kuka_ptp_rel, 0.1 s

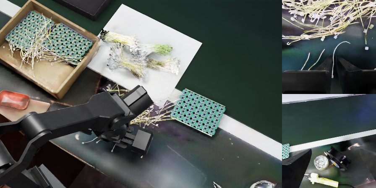R joints 0 69 73 -43 1 0, 354 -232 284, 78 -1 -63, -1 -100 1, 86. L joints -8 90 46 -42 -3 -30, 255 200 13, 9 3 -100, 38 -93 0, 6. Camera 76 -55 975, 30 28 -91, 69 -73 0

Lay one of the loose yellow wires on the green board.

R: GRIP(86.0)
L: PTP_REL {A1 0.30, A2 -0.29, A3 0.11, A4 -0.18, A5 -0.02, A6 0.04}
L: GRIP(0.0)
